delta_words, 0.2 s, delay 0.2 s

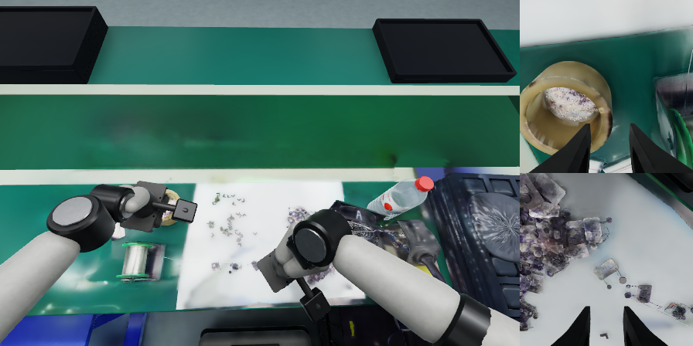R 62 583 40, -1 100 0, -83 -1 -56, 22. L -230 569 150, 0 100 -1, -15 -1 -99, 26. Camera 666, 2 90 43, 100 -2 0

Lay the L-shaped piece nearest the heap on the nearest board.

R right 49 up 11 near 11 tipaway 0 open 1 L right 29 down 8 near 4 cw 9 close 1
